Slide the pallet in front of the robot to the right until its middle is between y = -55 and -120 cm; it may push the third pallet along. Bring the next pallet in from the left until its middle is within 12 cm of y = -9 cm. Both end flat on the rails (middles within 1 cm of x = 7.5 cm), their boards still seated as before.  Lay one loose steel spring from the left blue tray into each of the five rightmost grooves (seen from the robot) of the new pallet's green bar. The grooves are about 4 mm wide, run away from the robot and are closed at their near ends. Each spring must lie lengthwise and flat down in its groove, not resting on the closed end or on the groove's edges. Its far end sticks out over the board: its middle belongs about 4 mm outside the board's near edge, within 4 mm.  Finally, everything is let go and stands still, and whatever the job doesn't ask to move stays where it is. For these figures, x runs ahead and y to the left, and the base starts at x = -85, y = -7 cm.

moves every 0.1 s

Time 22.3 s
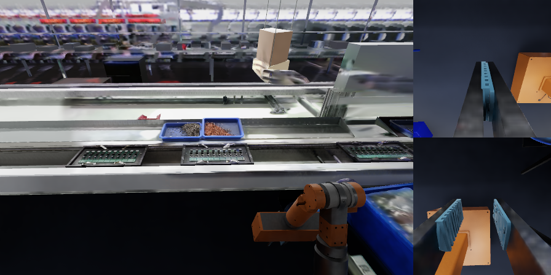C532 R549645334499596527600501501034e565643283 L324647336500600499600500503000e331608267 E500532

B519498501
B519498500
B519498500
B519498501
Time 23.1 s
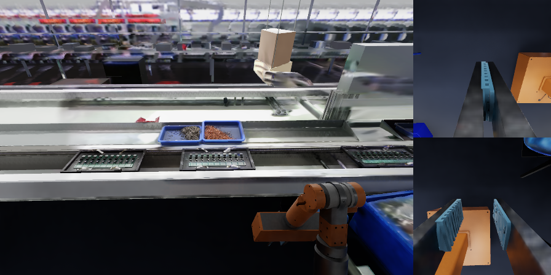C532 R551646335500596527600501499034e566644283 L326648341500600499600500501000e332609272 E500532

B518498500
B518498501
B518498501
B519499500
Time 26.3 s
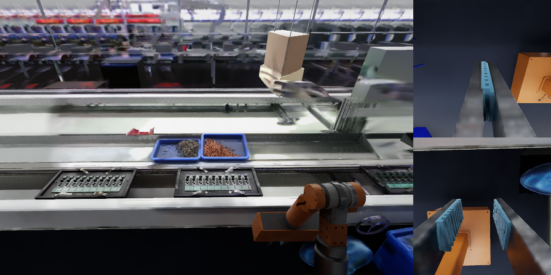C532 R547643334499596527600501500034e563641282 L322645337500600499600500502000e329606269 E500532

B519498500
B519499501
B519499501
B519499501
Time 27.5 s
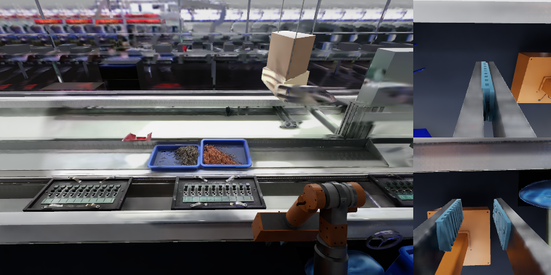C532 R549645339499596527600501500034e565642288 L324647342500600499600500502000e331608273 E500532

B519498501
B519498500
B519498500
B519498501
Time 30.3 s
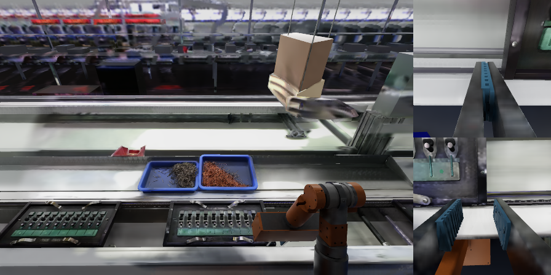C531 R549644336499596527600501500034e565642285 L324646341500600499600500501000e331607273 E500532

B519498501
B519498501
B519498501
B519498501
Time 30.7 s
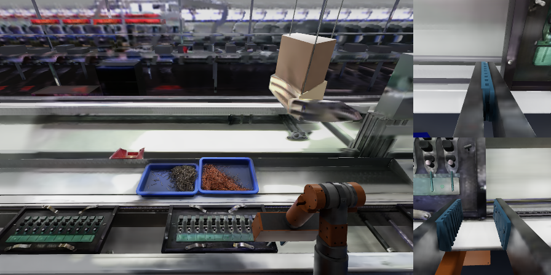C533 R550647332499596527600501501034e566645281 L325649335500600499600500502000e332610266 E500532

B519498500
B519498500
B519498501
B518498501
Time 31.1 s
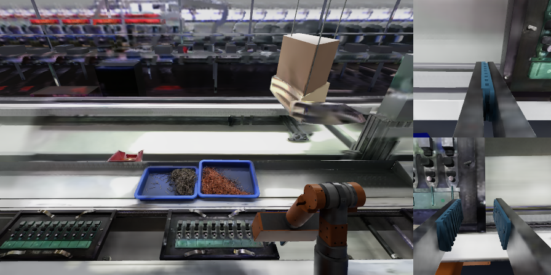C532 R551646335499596527600501501034e567644284 L326648337500600499600500502000e333609268 E500532

B518498501
B513499500
B509499500
hold
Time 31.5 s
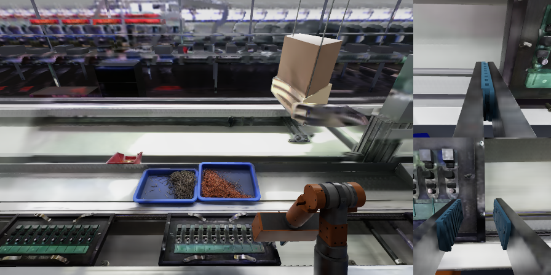C532 R551645333499596527600501500034e567643282 L326647337500600499600500502000e332608268 E500532

hold
hold
hold
R501501501 L500501502
R501502502 L500503503
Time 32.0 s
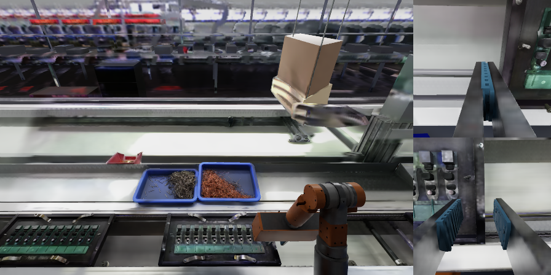C532 R551645334499596527600500500034e567643282 L326647337500600499600500502000e333608268 E500532

R502502502 L500503503
R502503502 L501503503
R501502502 L501502502
R501502501 L500502502
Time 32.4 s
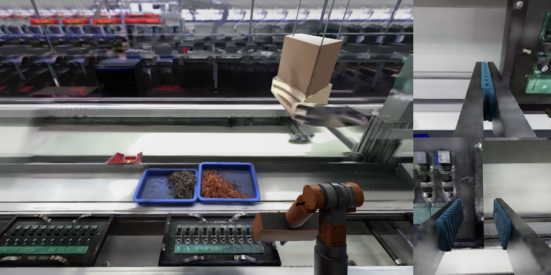C532 R551646334500596527600500500034e567643281 L326648338500600499600500502000e333608269 E500532

R501503502 L500502503501500501500
R501503502 L501503503
R501503501 L501503502
R501503501 L500503502
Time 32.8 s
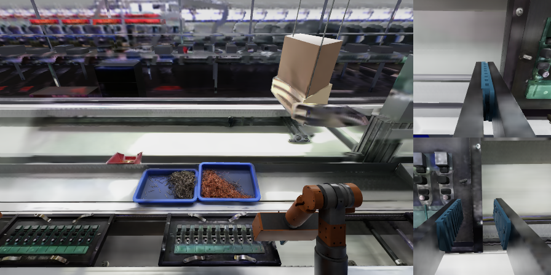C532 R552648335500596527600500500034e568644281 L326650339499600500600501501000e333609269 E500532

R501503501 L500503502
R501503502 L501503502
R501503501 L500502502
R500503500 L500503501
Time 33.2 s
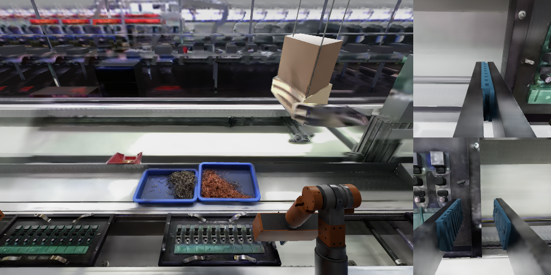C532 R552649336500596527600500500034e568645280 L326651340499600500600501502000e334609269 E500532

R500504501 L500504501
R501504501 L500504501
R501504500 L500504501
R500504500 L500504501
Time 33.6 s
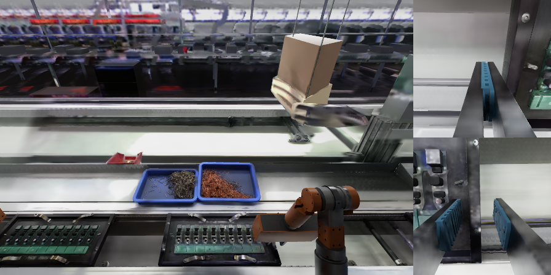C532 R552651336500596527600500500034e568645279 L326652341499600500600501502000e334610269 E500532

R500504500 L501504500
R500503500 L501502500
R500503500
R501503500
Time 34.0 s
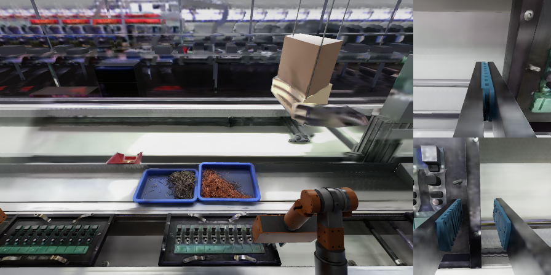C532 R552652336500596527600500501034e569646277 L326653341499600500600501502000e334610269 E500532

R500503500
R500500500
R500500500
R500500500
R500498499
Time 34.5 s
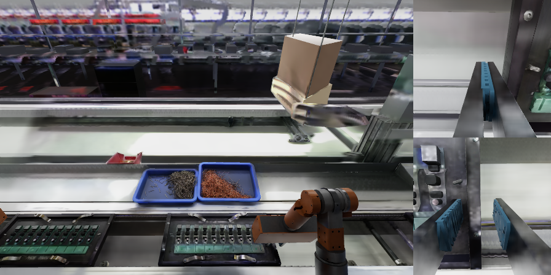C532 R552652336499596527600500501033e569646277 L326653341499600500600501502000e334610269 E500532

hold
hold
hold
R502497500 L504500500
R503494500 L507499500500501500500
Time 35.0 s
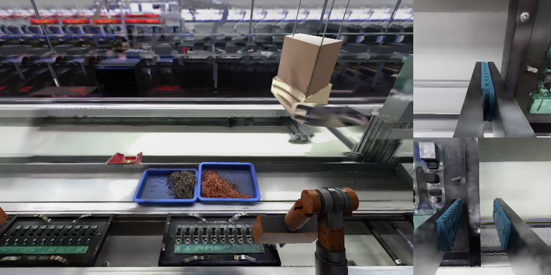C532 R552652336500596526600500500033e569646278 L327653341499600500600501501000e335611269 E500532

R505496500 L511500500
R507498500 L513500500
R508500500 L514500500
R507500500 L514500500
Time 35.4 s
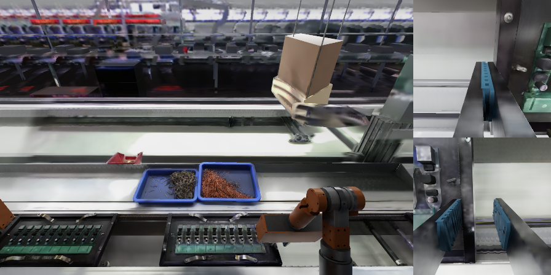C532 R555651336499596527600501501033e571646279 L332653341499600500600501501000e336612270 E500532

R508500500 L514500500
R508500500 L514500500
R508500500 L514500500
R507500500 L512500500
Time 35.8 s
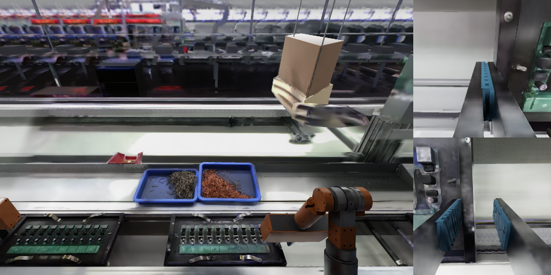C532 R558651336499596527600501501033e573646279 L338653341499600500600501501000e338614271 E500532

R507500500 L513501500
R508500500 L514500500
R509500500 L514500500
R508500500 L514500500
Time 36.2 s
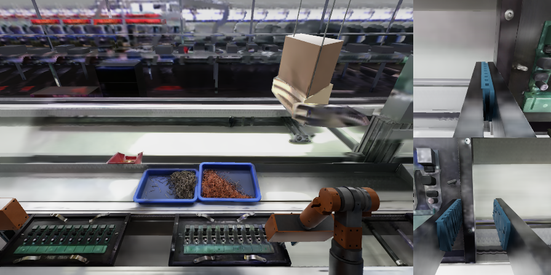C532 R562651336499596527600501501033e575646279 L344653341499600500600501501000e340616272 E500532

R508500500 L514500500
R509500500 L514500500
R508499500 L514500500
R505500500 L510501500
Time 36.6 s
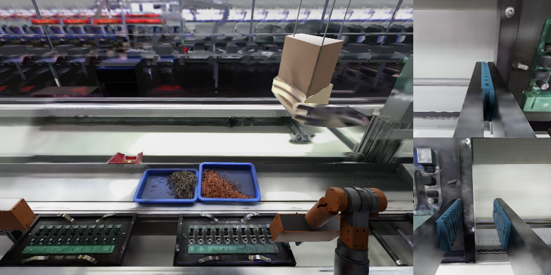C532 R565651336499596527600501500033e577646280 L349653340499600500600501501000e342618274 E500532

R508500500 L509500501
R513500500 L511500500
R515500500 L513500500
R514500500 L513500500
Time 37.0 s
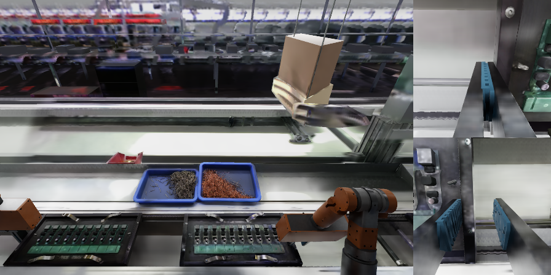C532 R570651336499596527600501501033e581647280 L354653340499600500600501501000e344620275 E500532

R514500500 L514500500
R514500500 L514500500
R514500500 L513500500
R514500500 L512500501
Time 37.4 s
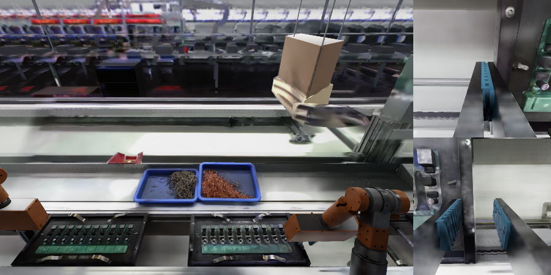C532 R576651336499596527600501501033e585647280 L360653340499600500600501501000e347621276 E500532

R514500500 L512500501
R514500500 L513500500
R514500500 L513500500
R514500500 L513500500
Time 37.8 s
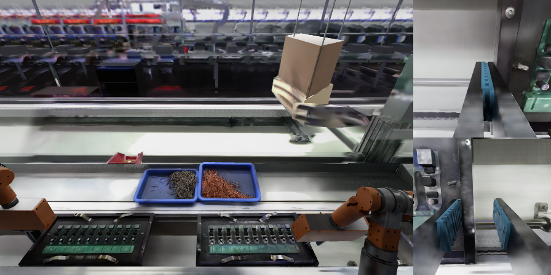C532 R581651336499596527600501501033e589647280 L365653341499600500600501501000e350623278 E500532

R514500500 L513500500
R515500499 L513500500
R515500499 L513500500
R513499500 L513500500
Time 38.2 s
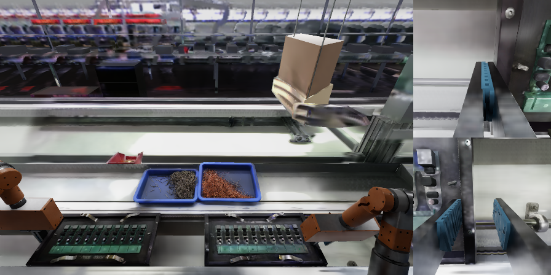C532 R587651336499596527600500501033e593647280 L370653341499600500600501501000e352624280 E500532

R513500500 L513500500
R514500500 L513500501
R514500500 L513500501
R514500500 L513500500
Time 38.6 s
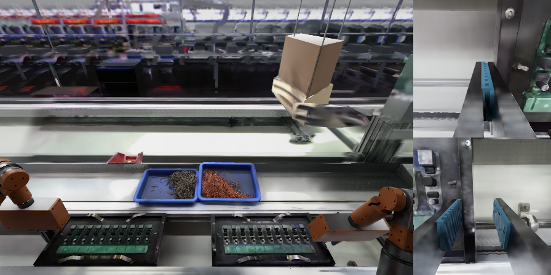C532 R593650336499596527600500501033e597647280 L376653341499600500600501501000e355626282 E500532

R514500500 L513500500
R515500500 L513500500
R515500499 L513500500
R513500499 L512500500
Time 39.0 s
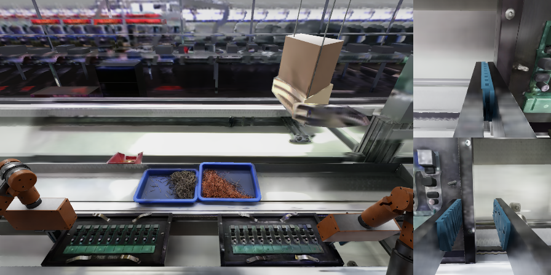C532 R599651336499596527600500501033e601647279 L381653341499600500600501501000e359627284 E500532

R513500500 L512500500
R514500500 L513500500
R515500500 L514500500
R514500500 L514500500
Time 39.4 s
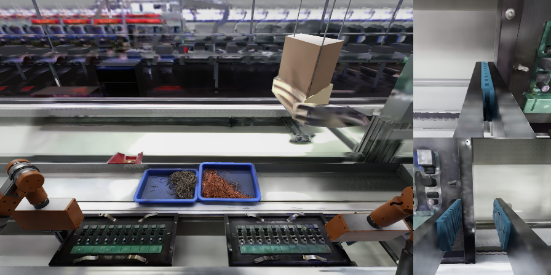C532 R605651336499596527600500501033e605647278 L386653341499600500600501501000e362628286 E500532

R514500500 L513500500
R514500500 L513500500
R514499500 L513500500
R514499499 L512500500
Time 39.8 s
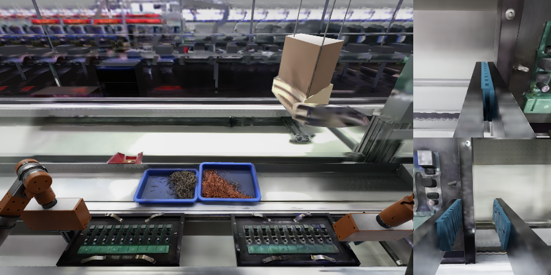C532 R611650336499596527600500501033e609646278 L392653341499600500600501501000e366630288 E500532

R513500499 L512500500
R514500500 L513500500
R514500500 L514500500
R514500500 L514500500
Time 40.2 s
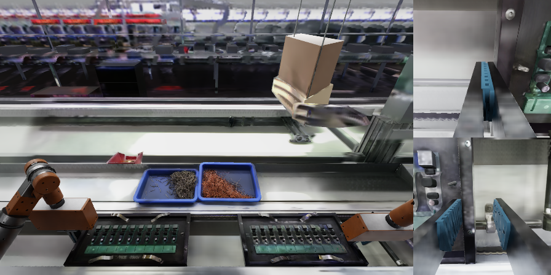C532 R617651336499596527600500501033e613646277 L397653341499600500600501501000e370631289 E500532

R514500500 L513500500
R515500500 L513500500
R515500500 L513500500
R513500499 L512500500
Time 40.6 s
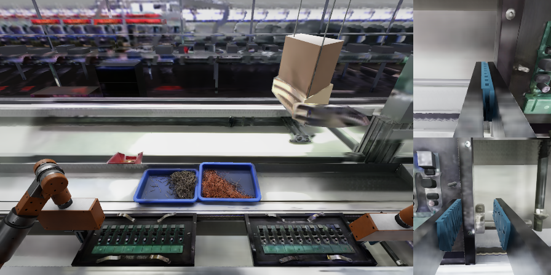C532 R623651336499596527600500501033e617645276 L402654341499600500600501501000e374631291 E500532

R513499499 L513499500
R514500500 L513500500
R515500500 L513500500
R514500499 L513500500
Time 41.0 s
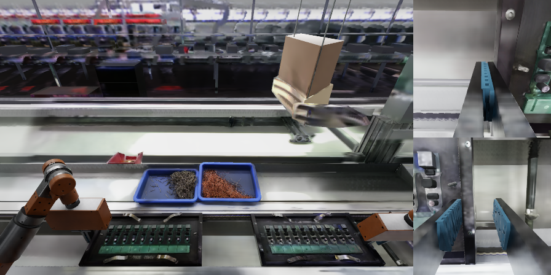C532 R628651336499596527600500501033e620644275 L408653341499600500600501501000e378632293 E500532

R514500499 L513500500
R514500500 L513500500
R515500500 L514500500
R514500500 L513499500
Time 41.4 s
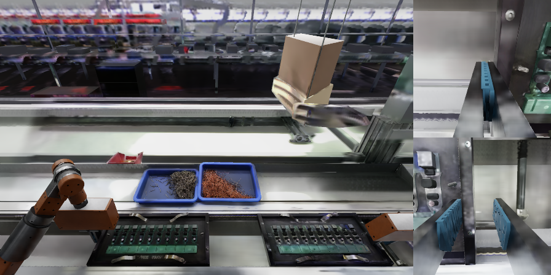C532 R634651337499596527600500501033e624643274 L413653341499600500600501501000e382633294 E500532

R513500499 L512500500
R513499499 L512500500
R514499500 L513500500
R515500500 L514500500
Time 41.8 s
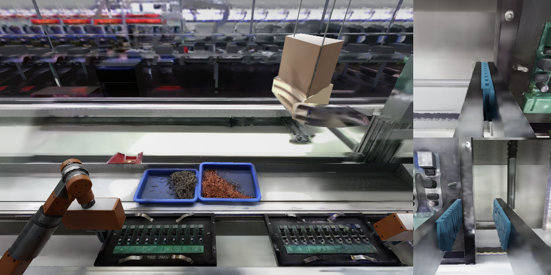C532 R640651337499596527600500501033e627642274 L419653341499600500600501501000e386633296 E500532

R515500500 L513500500
R514500500 L513500500
R514500499 L513500500
R513500499 L512500500
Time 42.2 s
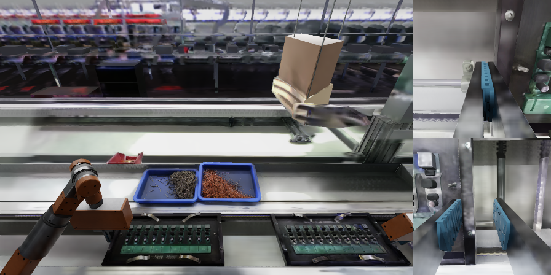C532 R646651337499596527600500501033e631641273 L424653341499600500600501501000e390634297 E500532

R513500500 L513500500
R514500500 L513500500
R514499499 L513500500
R514499499 L513499500
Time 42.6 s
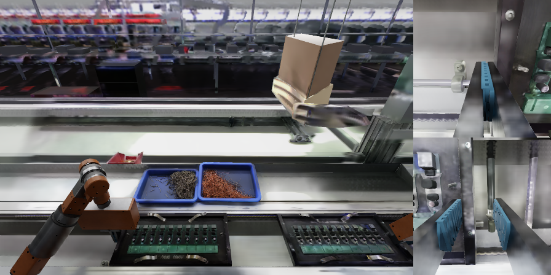C532 R652651337499596527600500501033e634640272 L429653341499600500600501501000e395634298 E500532

R514500500 L513500500
R515500500 L513500500
R514500500 L513500499
R513500500 L513500500
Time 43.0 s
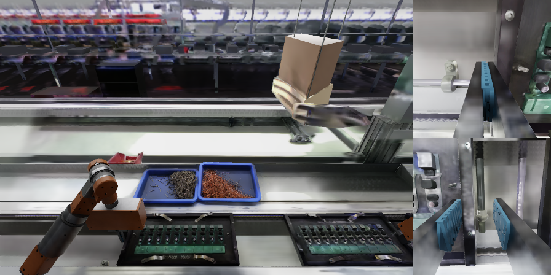C532 R658651337499596527600500501033e637638271 L435653341499600500600501501000e398634299 E500532

R513500499 L507498500
R514499499 L501497500
R514499500 L499497500
R514500500 L499497500
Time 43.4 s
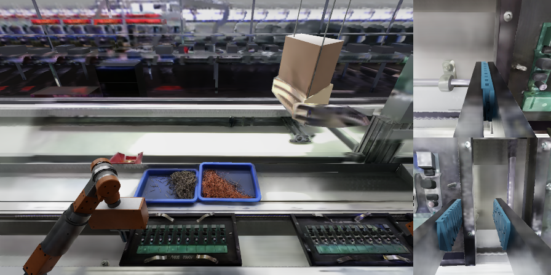C532 R664651337499596526600500501033e641636270 L436653341499600500600501500000e400633300 E500532

R514500499 L499497500
R514500500 L499497500
R515500500 L499497500
R513499499 L499497500
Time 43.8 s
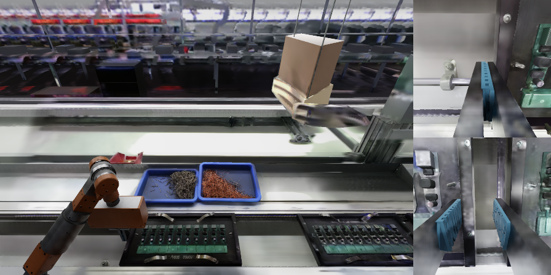C532 R670651336499597526600501500033e643635269 L435651341499600500600501500000e400633300 E500532

R506497499 L499492500500500500514
R500496500 L500488500500500499514
R499495501 L500486501500499499508
R499495500 L501486501
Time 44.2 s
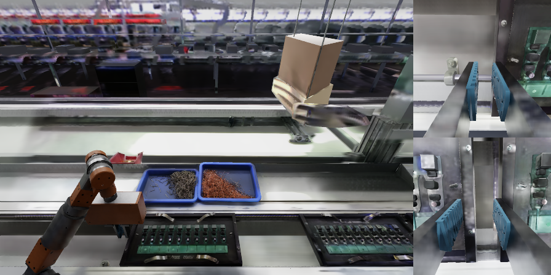C532 R671649336499596526600501500033e645634270 L435646341500600500600500501014e402631302 E500532

R499495500 L501486501
R499497500 L500492501
R500496500 L501493504
R500494500 L503491507500498500500e499489510
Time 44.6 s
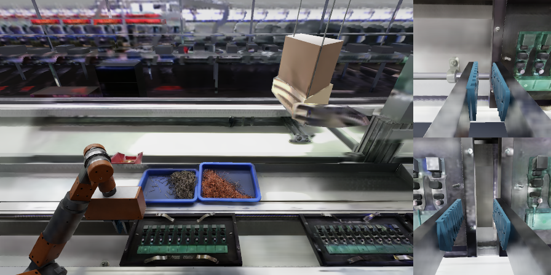C532 R671648336499596526600500500033e645633271 L436642342500600500600500501014e404629305 E500532

R500494500 L504489509500497500500e499488511
R500494500 L502489509500497501500
R500493501 L503489509500497500500
R500493501 L504490508500497500500
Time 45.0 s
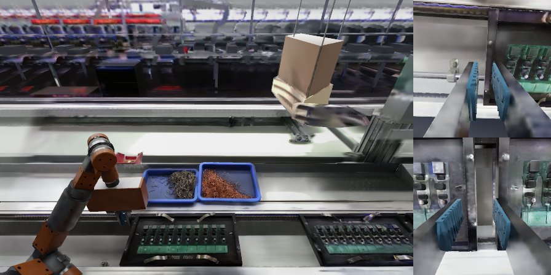C532 R671645336500596526600500500033e646632272 L437638346500600500600500506014e405624309 E500532

R500494500 L503491509
R500495500 L504491510500498500500
R500494500 L504491510500497500500
R500494500 L504492511e497488509
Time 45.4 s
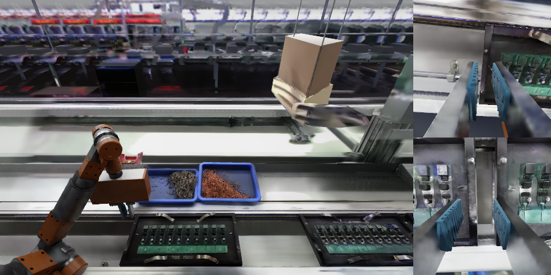C532 R671643336500596526600500500033e647631273 L439634350499600499600501509014e407620313 E500532

R501494500 L504492511500498500500e496487509
R501494500 L503491511501497500500
R500494500 L504491510501498500500
R500495501 L504492509500498500500
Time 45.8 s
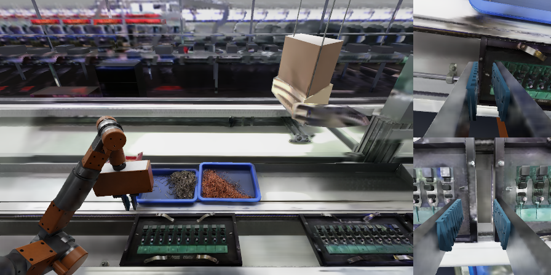C532 R671640336500596526600500500033e648629275 L440631354499600500599501513014e407614317 E500532

R500485501 L509483523500495500500
R500474500 L514472537500492500500
R501480501 L509481523500495500500
R501490501 L502494505
